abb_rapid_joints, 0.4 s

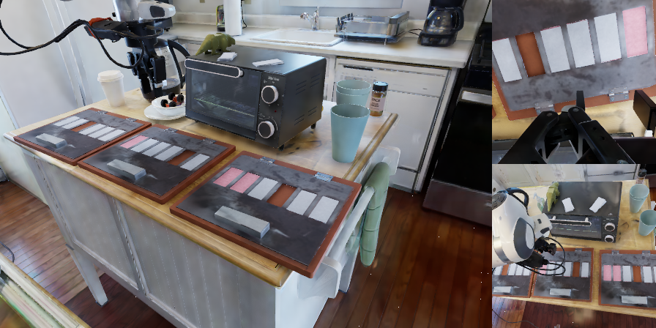R joints -36 8 43 -130 -10 135 26, 523 61 160, 0 -2 -100, 21 98 -2, 54. Camera 1 -567 410, 71 47 -52, 54 -84 -3
MoveAbsJ [-35.6,8.0,42.9,-130.2,-9.7,135.2,26.4], vmax, fine, tool0;
g_MoveTo 53.6;

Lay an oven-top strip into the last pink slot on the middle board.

MoveAbsJ [-39.2,7.0,40.9,-125.7,-6.1,130.5,20.7], vmax, fine, tool0;
g_MoveTo 53.0;
